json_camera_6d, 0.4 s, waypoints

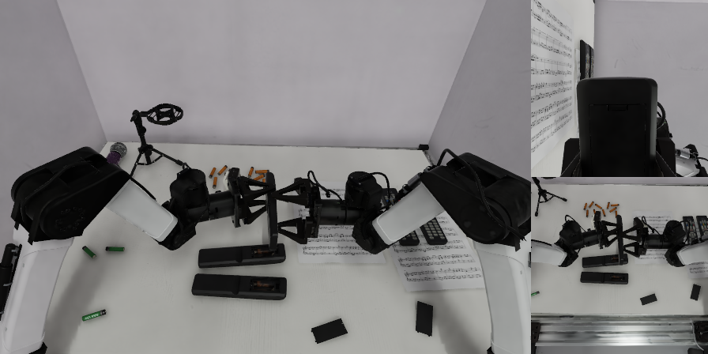R 26 77 726, -100 -1 2, -1 -79 -62, 93. L 8 43 765, 95 -17 27, 4 -78 -62, 48. Camera 670, 2 -76 -65
{"right": {"position": [0.026, 0.077, 0.726], "rotation": [-0.019, 0.619, -0.785, -0.007, -0.785, -0.619], "gripper": 0.093}, "left": {"position": [0.008, 0.043, 0.765], "rotation": [-0.319, -0.600, 0.734, 0.042, -0.782, -0.622], "gripper": 0.048}}

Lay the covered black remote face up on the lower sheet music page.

{"right": {"position": [0.020, 0.074, 0.726], "rotation": [-0.019, 0.645, -0.764, 0.010, -0.764, -0.646], "gripper": 0.094}, "left": {"position": [0.005, 0.045, 0.768], "rotation": [-0.330, -0.612, 0.719, 0.025, -0.767, -0.641], "gripper": 0.036}}
